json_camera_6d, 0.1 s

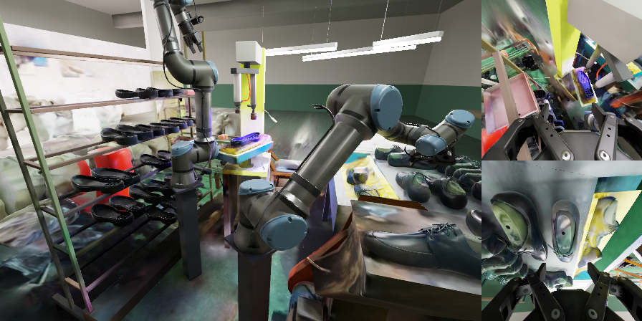R 845 26 1038, 19 58 79, -94 -11 31, 86. L -259 -657 1358, 37 74 56, 62 25 -74, 87. Camera 523, 0 -94 -33
{"right": {"position": [0.845, 0.026, 1.038], "rotation": [-0.267, 0.807, -0.527, -0.944, -0.108, 0.312], "gripper": 0.086}, "left": {"position": [-0.259, -0.657, 1.358], "rotation": [0.690, -0.626, 0.363, 0.621, 0.255, -0.741], "gripper": 0.087}}

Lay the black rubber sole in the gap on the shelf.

{"right": {"position": [0.845, 0.017, 1.034], "rotation": [-0.266, 0.807, -0.527, -0.944, -0.107, 0.312], "gripper": 0.045}, "left": {"position": [-0.259, -0.666, 1.355], "rotation": [0.690, -0.626, 0.363, 0.621, 0.255, -0.741], "gripper": 0.066}}
